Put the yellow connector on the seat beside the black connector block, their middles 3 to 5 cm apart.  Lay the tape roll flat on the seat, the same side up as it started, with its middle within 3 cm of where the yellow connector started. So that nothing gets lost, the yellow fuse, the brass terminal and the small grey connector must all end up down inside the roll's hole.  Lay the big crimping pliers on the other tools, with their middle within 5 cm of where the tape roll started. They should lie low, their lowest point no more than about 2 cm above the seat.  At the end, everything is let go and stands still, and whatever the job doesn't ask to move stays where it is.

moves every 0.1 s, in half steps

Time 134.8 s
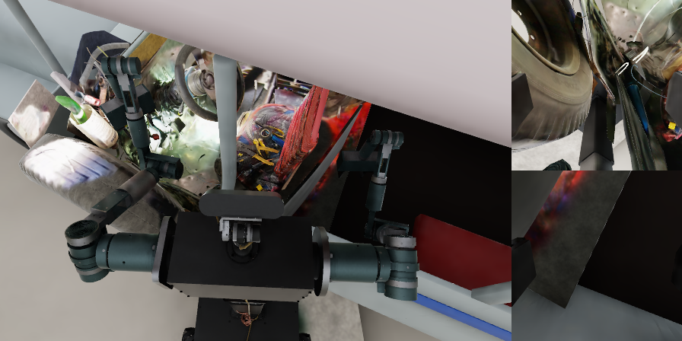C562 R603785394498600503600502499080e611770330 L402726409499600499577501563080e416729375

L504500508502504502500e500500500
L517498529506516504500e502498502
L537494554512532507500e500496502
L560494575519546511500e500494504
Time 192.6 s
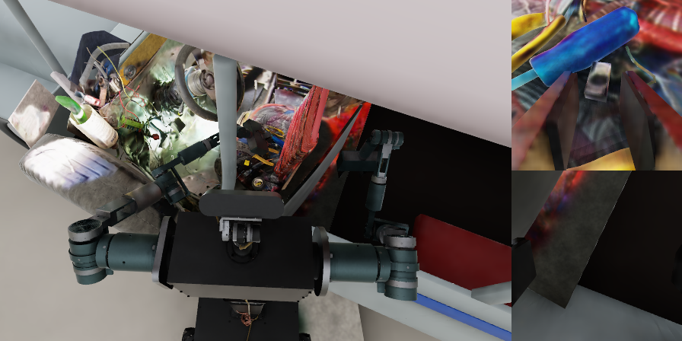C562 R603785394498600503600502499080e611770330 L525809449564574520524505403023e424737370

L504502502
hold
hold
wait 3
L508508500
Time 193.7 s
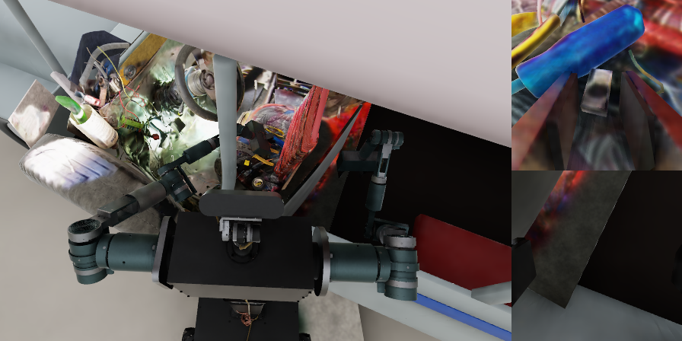C562 R603785394498600503600502499080e611770330 L528811450565574520524505403019e430734370

L502500500500500498484
L500500500500500500494
L500500500500500500494
L500500500500500500494
L492492498
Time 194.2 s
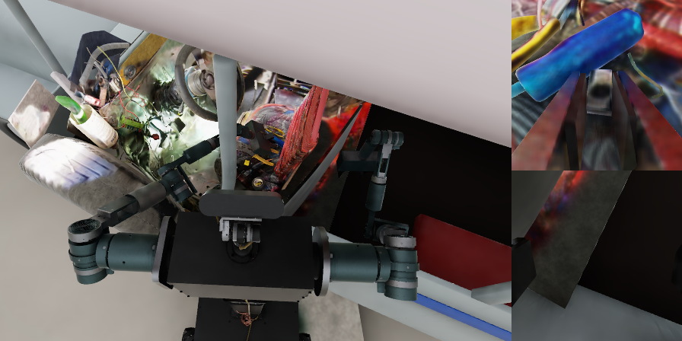C562 R603785394498600503600502499080e611770330 L529810450565573520524505403014e429734370

L484482497
L480482495
L484488497e464510508
L492482498e474500507
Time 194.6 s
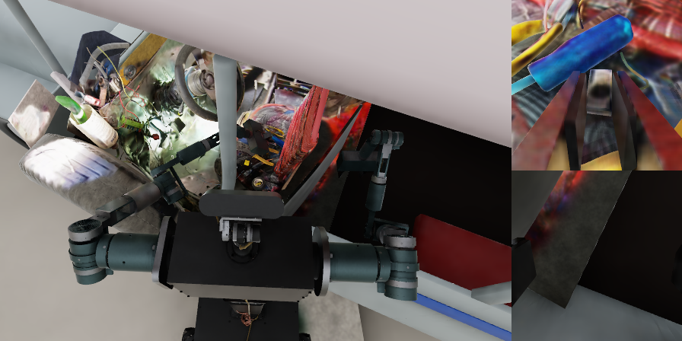C562 R603785394498600503600502499080e611770330 L526807448565573519524504403014e422738371

L494476500
L498472500
L496474500
L496472500
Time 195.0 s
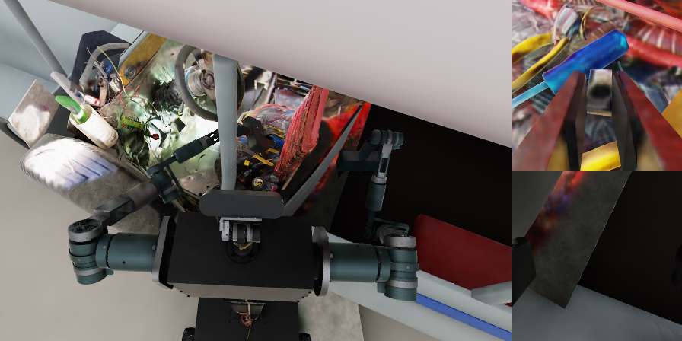C562 R603785394498600503600502499080e611770330 L525801448565573519524504403014e418737372

L496470500
L498478500
L498478500
L498474500
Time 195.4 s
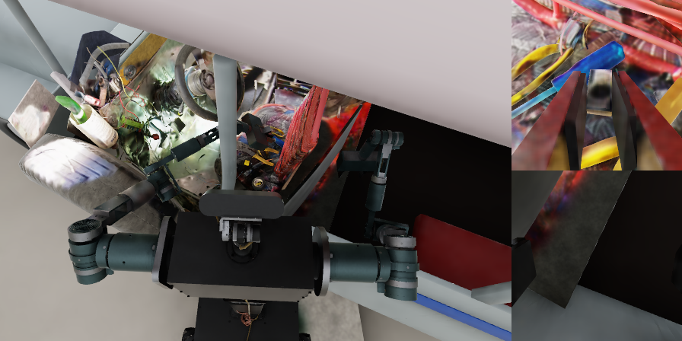C562 R603785394498600503600502499080e611770330 L525797448565573519524504403014e416737373

L498472502e496504498
L498472500e498504498
L500470500
L498472500
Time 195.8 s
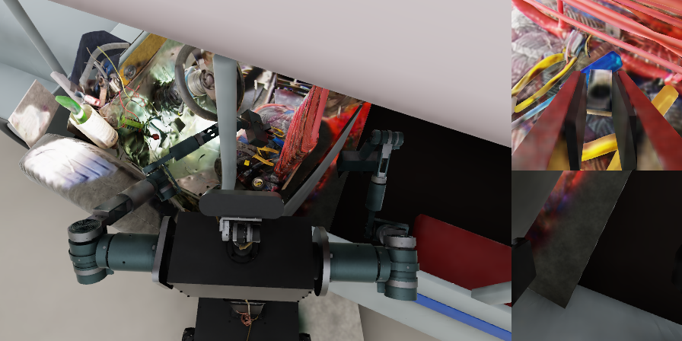C562 R603785394498600503600502499080e611770330 L524790448565573520524505403014e415736373

L498478500
L498490500
hold
hold
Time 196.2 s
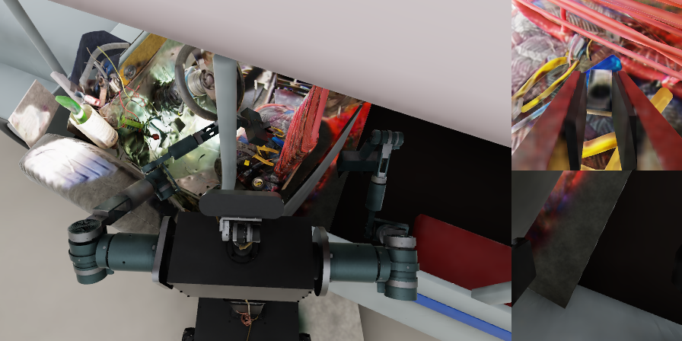C562 R603785394498600503600502499080e611770330 L524788448565573520524505403014e414736373

hold
hold
L500502498500502502490e500500500
L498506492502506504490e502500500
L493512486502512506490e502502500
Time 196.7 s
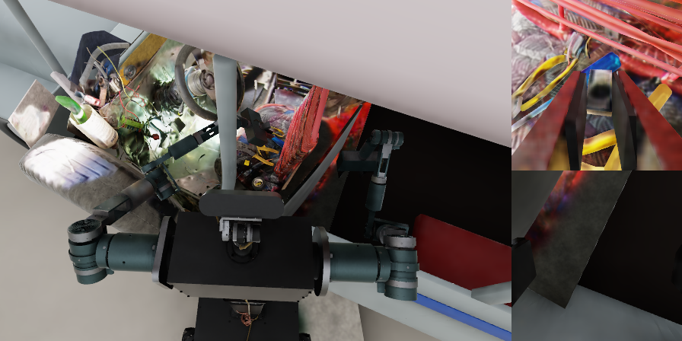C562 R603785394498600503600502499080e611770330 L523789447564574518521506402014e415736373

L489522477500518510490e506500498
L487526471501524512490e508500498
L484526463503530512490e508500498
L484528457503534512490e508502498
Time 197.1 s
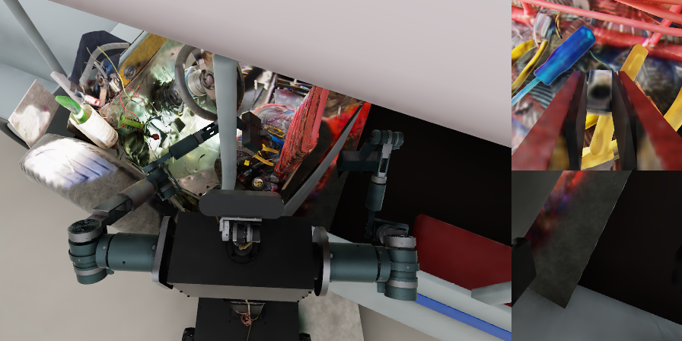C562 R603785394498600503600502499080e611770330 L520794440560580507500509400014e416736373

L481528449501540512490e512500497
L481524445500542510490e512500497
L481522441500544506490e510502498
L481520435498548504490e512500495
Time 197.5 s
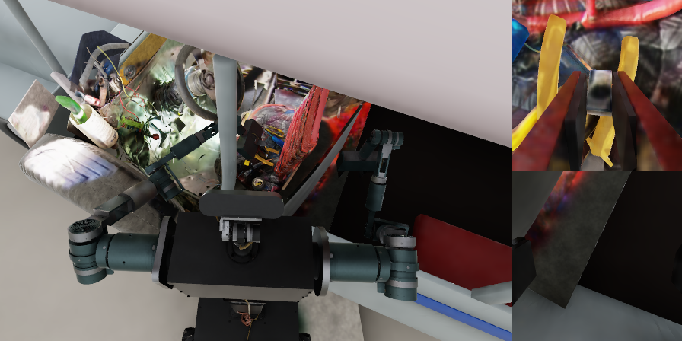C562 R603785394498600503600502499080e611770330 L515800428553584488467508406014e418736372

L481516433496548500490e514500495
L483508435498548496490e512500495
L481504435496548494490e512500495
L483500437496544492490e512498497
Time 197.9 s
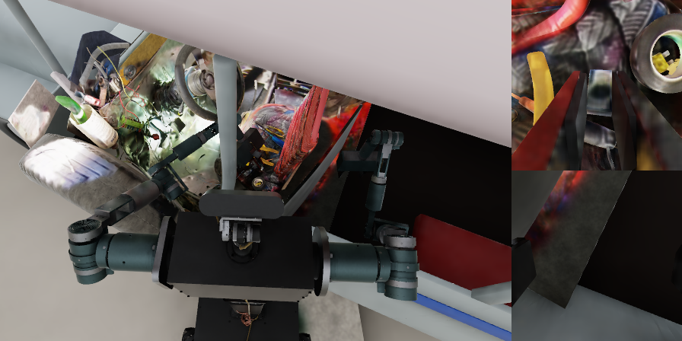C562 R603785394498600503600502499080e611770330 L511802415548582469438507422014e420736372

L485498443496540490490e510500498
L483496449496538490490e512498497
L488494455496532490490e512498497
L490494464496526492490e508500498
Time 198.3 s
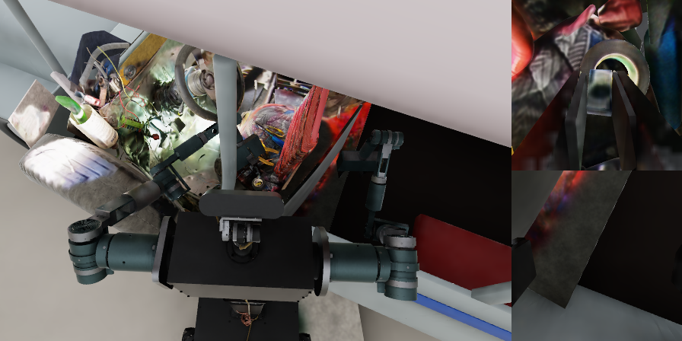C562 R603785394498600503600502499080e611770330 L508801402542577453418510443014e422736371

L493494476498518494490e506498498
L497496484498510496490e500502498
L498500494e500502500
hold
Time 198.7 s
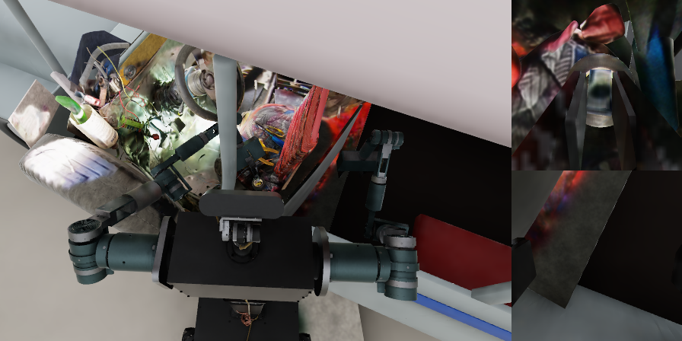C562 R603785394498600503600502499080e611770330 L507800399541576449415511448014e423736371

hold
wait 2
L504510496
L506522492
L508524492
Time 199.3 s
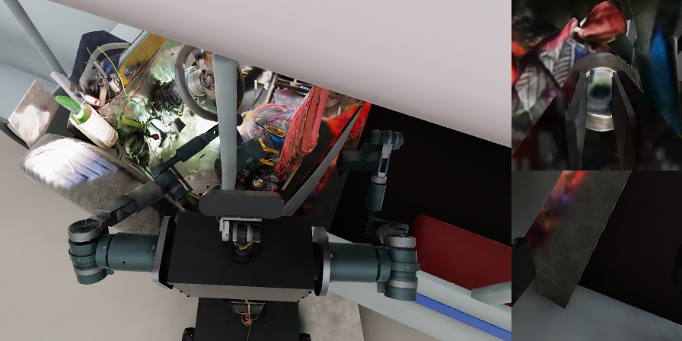C562 R603785394498600503600502499080e611770330 L508803399541575449415512449013e424736371

L506516494
L504510496e492492508
L502512496e489490511
L498510500
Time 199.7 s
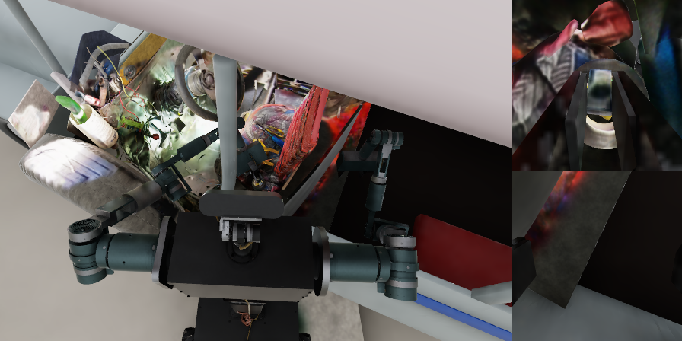C562 R603785394498600503600502499080e611770330 L510805397542575448415512449013e424735371

L498506500
L500502498500500500514
L500500500500500500512
hold
